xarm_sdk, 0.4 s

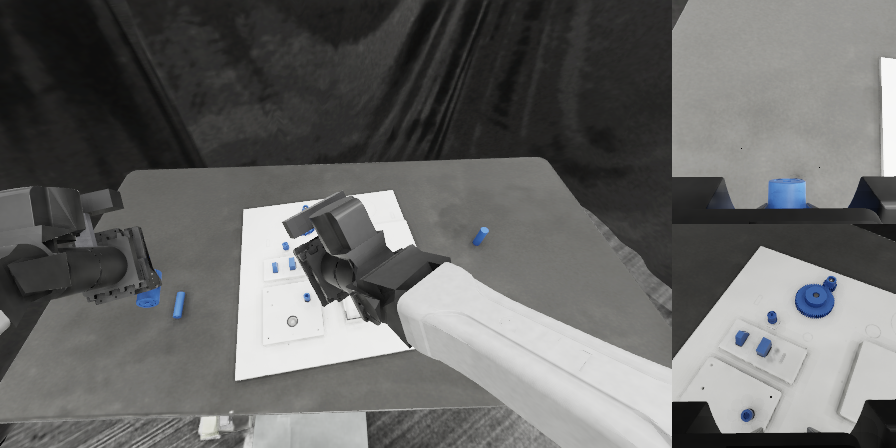R 387 -5 79, 58 36 -73, 53 -85 0, 37. L 391 312 95, 57 12 -82, 23 -97 2, 29. Camera 157 -11 544, 61 -2 -79, -6 -100 -2
right.set_servo_cartesian([386.9, -4.9, 79.1, 179.9, -43.3, 32.4])
right.set_gripper_position(430)
left.set_servo_cartesian([391.2, 312.3, 94.9, 178.7, -35.3, 14.2])
left.set_gripper_position(337)

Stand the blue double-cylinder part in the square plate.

right.set_servo_cartesian([398.8, -63.2, 94.8, 180.0, -45.2, 24.6])
right.set_gripper_position(424)
left.set_servo_cartesian([382.8, 254.5, 103.8, 178.9, -33.3, 13.4])
left.set_gripper_position(0)
